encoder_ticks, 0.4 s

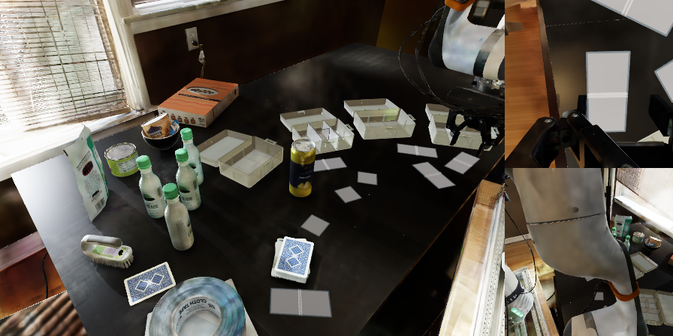R joints -28 31 -31 -140 53 160 0, 169 -418 56, 1 -1 -100, 96 -27 1, 63. Camera 195 495 546, 49 -63 -60, -80 -60 -3
1733,2402,1690,453,2653,3869,2045,63

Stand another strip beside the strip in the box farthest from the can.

1671,2466,1743,501,2696,3880,1987,64
